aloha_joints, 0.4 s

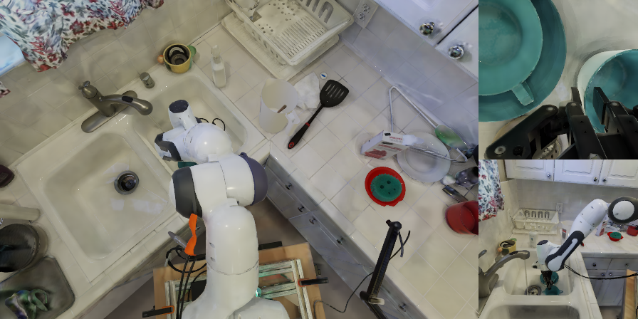R joints -7 55 18 -98 -18 140 -38, 583 114 -140, -20 5 -98, -85 49 20, 20. Camera 198 -41 1003, 28 -5 -96, -15 -99 0
[-0.130, 0.961, 0.308, -1.708, -0.310, 2.451, -0.661, 0.23]

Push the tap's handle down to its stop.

[-0.187, 0.758, 0.380, -1.807, -0.260, 2.388, -0.665, 0.22]
